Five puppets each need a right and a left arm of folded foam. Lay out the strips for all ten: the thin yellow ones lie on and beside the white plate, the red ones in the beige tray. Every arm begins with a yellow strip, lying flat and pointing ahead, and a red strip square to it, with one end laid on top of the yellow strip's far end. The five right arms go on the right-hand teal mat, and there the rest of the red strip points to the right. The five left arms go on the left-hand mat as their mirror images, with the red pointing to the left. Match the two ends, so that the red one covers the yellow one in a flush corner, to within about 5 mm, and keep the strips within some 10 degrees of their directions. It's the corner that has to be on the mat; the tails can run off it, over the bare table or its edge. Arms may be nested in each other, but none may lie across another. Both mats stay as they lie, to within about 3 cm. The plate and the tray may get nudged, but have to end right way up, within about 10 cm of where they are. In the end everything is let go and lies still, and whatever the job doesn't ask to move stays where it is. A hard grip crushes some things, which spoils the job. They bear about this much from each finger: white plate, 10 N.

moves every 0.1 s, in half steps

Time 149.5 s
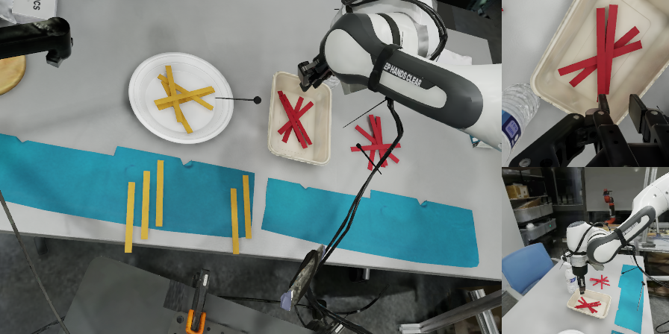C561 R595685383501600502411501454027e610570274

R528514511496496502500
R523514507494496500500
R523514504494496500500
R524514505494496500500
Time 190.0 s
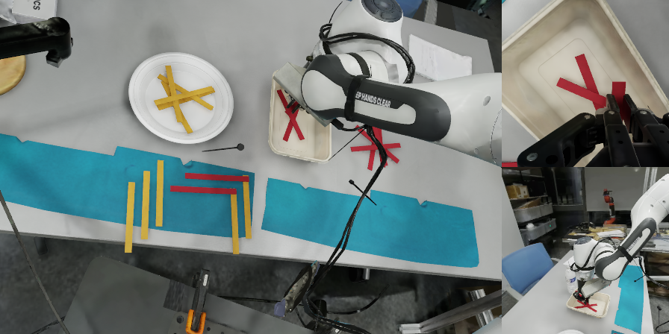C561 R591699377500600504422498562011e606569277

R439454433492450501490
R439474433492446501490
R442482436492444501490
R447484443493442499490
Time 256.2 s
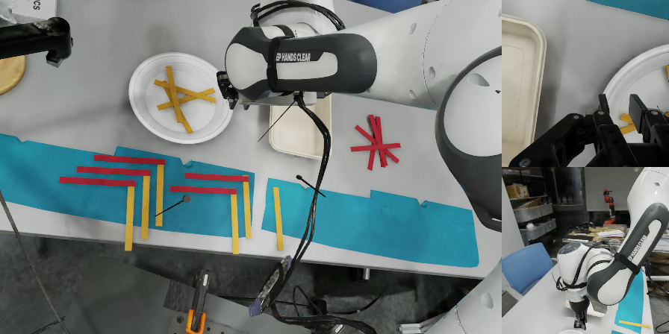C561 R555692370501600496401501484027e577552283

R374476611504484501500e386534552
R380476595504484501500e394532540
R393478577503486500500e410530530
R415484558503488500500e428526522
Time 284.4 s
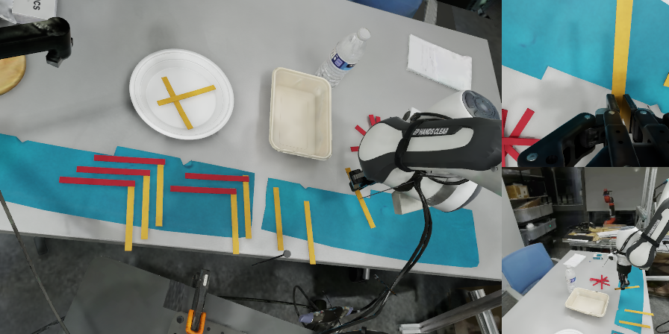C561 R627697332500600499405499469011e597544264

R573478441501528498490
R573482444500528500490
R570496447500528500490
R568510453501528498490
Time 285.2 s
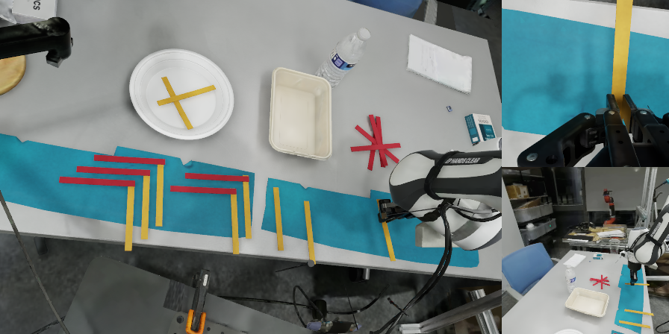C561 R645703318500600499400500491011e604548261

R509542505502506501490
R508534507
R506526505
R506520505
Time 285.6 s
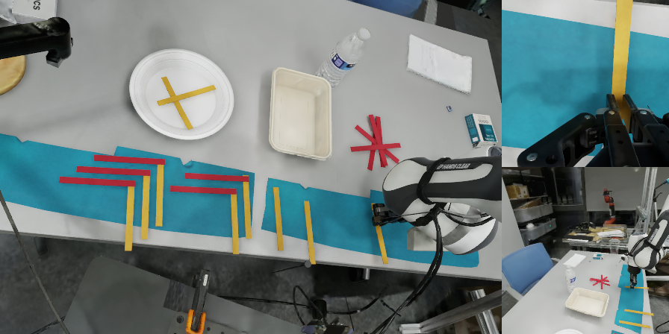C561 R646711318499600499400499493011e607553263

R505512504
R503508505
R503508505
R503510505
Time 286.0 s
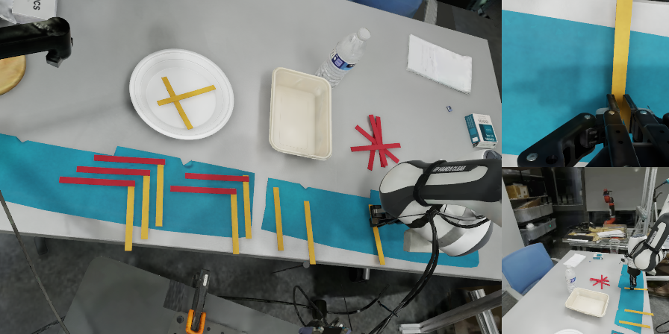C561 R646713318499600500400499493011e608555264

R503510505
R502504504
R503500503
R503494503
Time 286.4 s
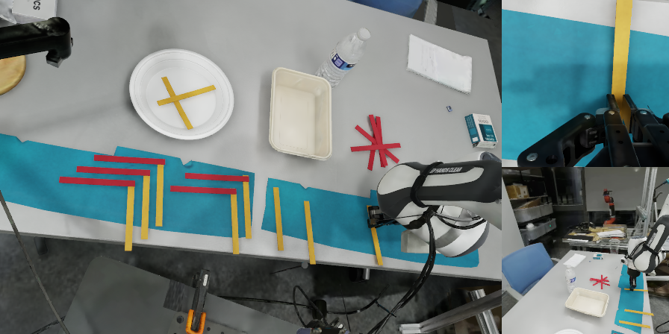C561 R646715319499600500400499493011e609557265

R503494503
R503494503
R503494503
R502494504
R500494503
R500494500
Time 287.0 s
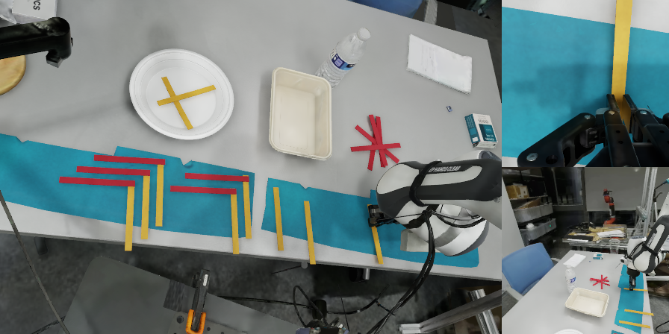C561 R646715319499600500400499494011e608557266

R501494498
R500494497
R500494497
R498494499
R498494499
R498496499
R497496497
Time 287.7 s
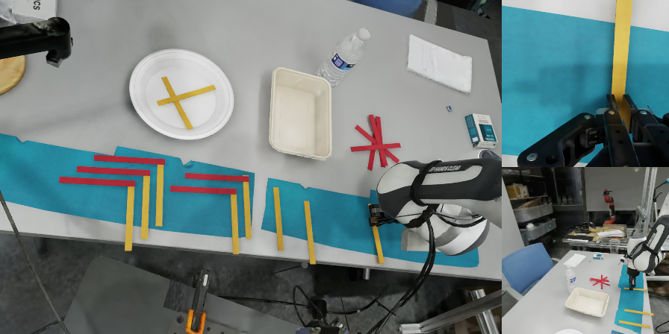C561 R647715319500600500400500494011e608557266

R497498497
R495498496
R495500496
R495500496
R497500497
hold
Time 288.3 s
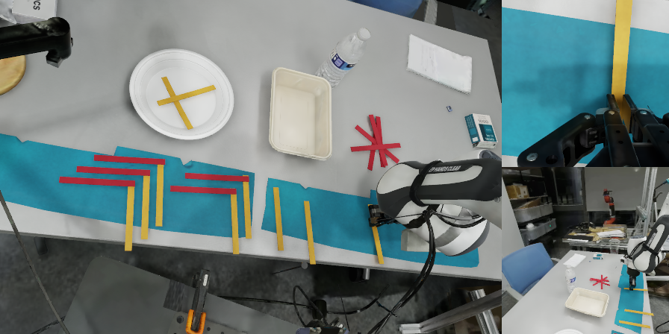C561 R646714319500600500400500494011e608556265

hold
hold
R500498500500502500514
R500500500500502500510
R500500500500500500510
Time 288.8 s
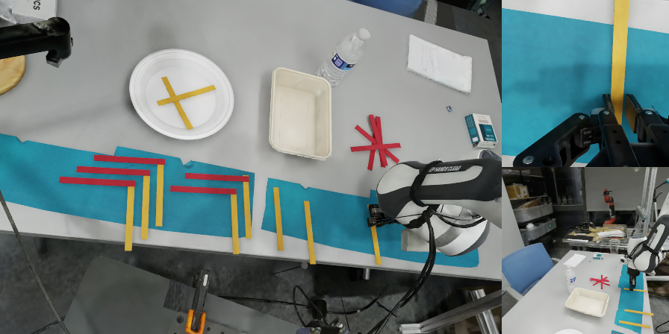C561 R646714319500600500400500494021e608556265

hold
R500478500
R500458500
R496414502500508500500
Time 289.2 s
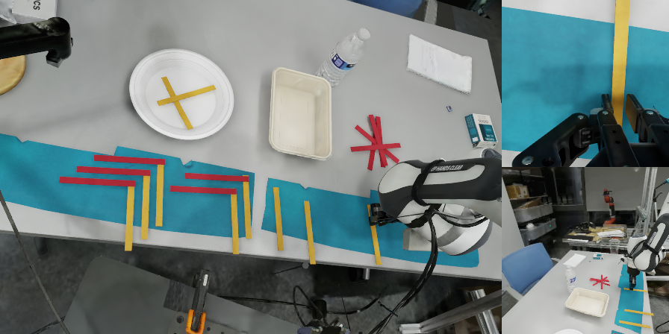C561 R647712319501600500400501494021e607554264

R489378501499514502500
R465362509497524503506
R445360518499532504506
R424392524499532504505
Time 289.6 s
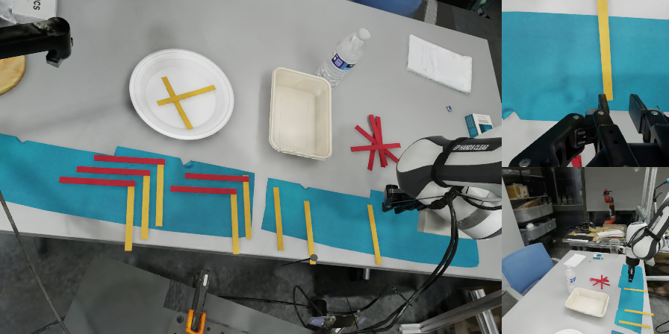C561 R644694323502600500400502505028e599543260

R411424529499530504500
R429460520499522504500
R429482523499520504500
R431492527499522504500
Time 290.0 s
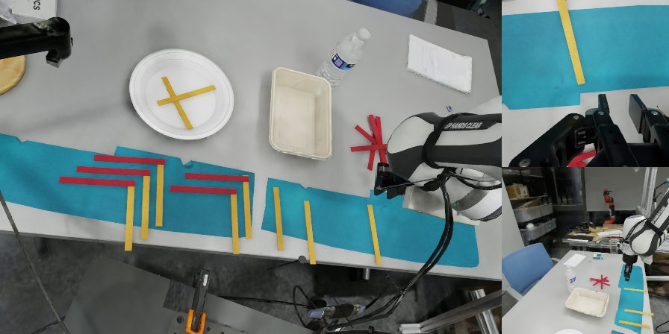C561 R633686327502600500401502517027e591537258

R424498535499524504500
R418498542499526504500
R415498545499526504500
R418498545500526503500
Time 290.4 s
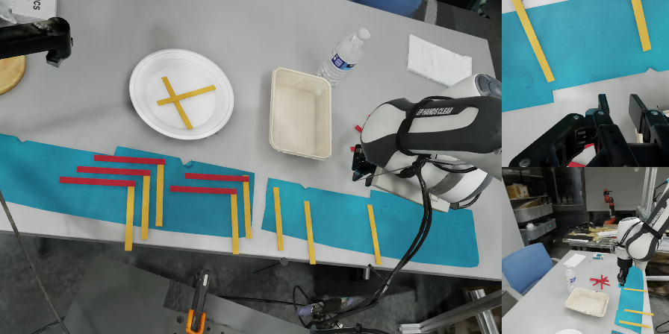C561 R621686334501600500404501528027e586536261

R422498544500526503500
R423498542500528503500
R425496543500528503500
R424498545500528503500
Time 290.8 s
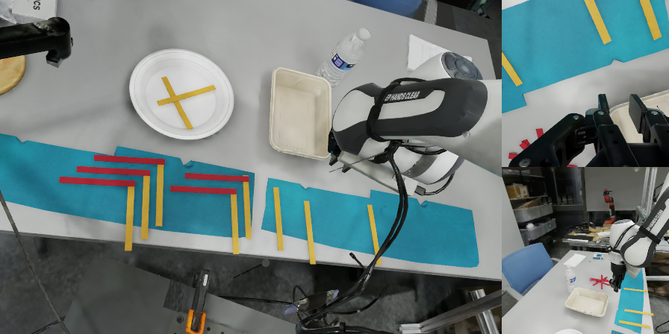C561 R608686340501600500408501540027e581536264

R425498546499526502500
R425498549499526502500
R426498552499526502500
R426500552497526503500
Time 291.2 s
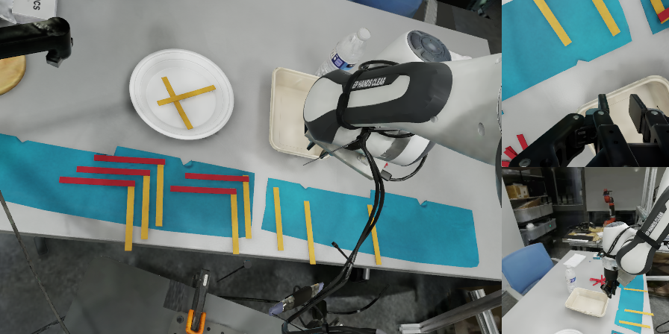C561 R598686345501600501413501549027e576536267

R426502552497528503500
R426506555497528503500
R426508555497528503500
R424512556496526505500
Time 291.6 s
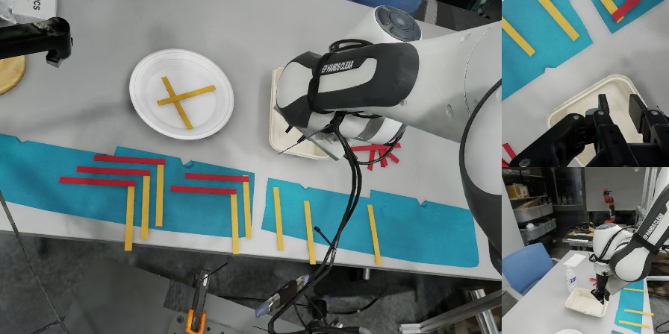C561 R584684352502600502421500561027e570537269

R423514558496526505500
R425516559496526505500
R425518559496526505500
R425518559495526503500
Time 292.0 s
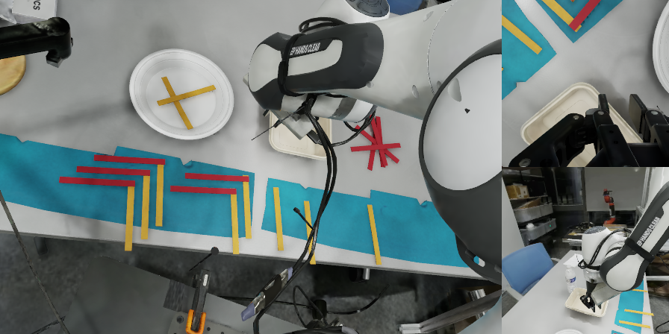C561 R572684359501600502429500570027e566539273

R425518559495526503500
R423518560495528503500
R420518561496528505500
R420518561496526505500
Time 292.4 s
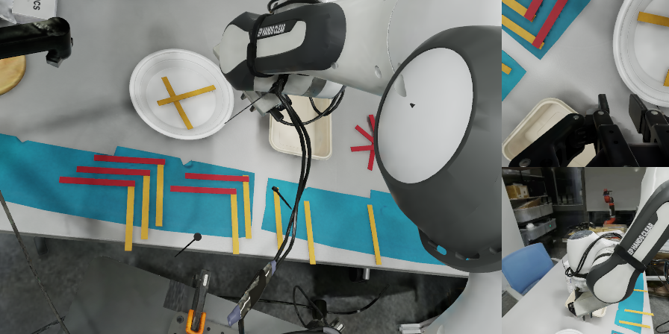C561 R560684366501600502439499579027e561541276

R424518556495524503500
R433518553496522502500
R444518546496520502500
R453520539495516503500
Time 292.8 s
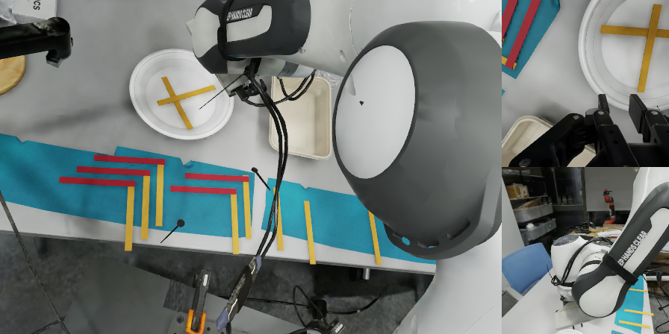C561 R549683372501600502447499585027e556544279

R463520534495512503500
R469520529495508503500
R473518527495506503500
R475518523495506503500
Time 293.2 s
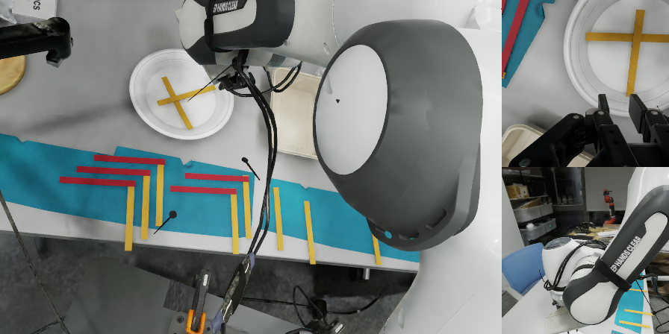C561 R545684375501600502450499586027e554546281

R480518520495504503500
R480518517495504503500
R480518517495504503500
R479516518495504503500
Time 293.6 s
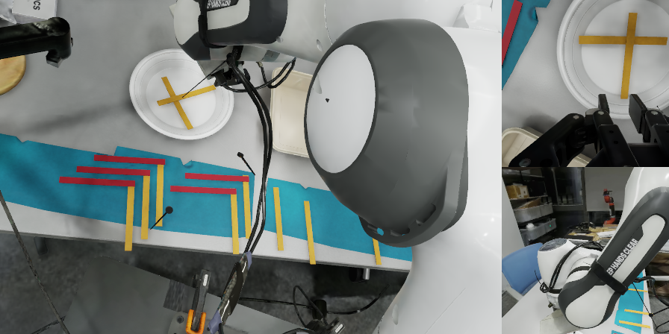C561 R543684377501600502450499587027e553547282

R481516515495502503500
R487516512495502503500
R491518511495502503500
R493518508495502503500
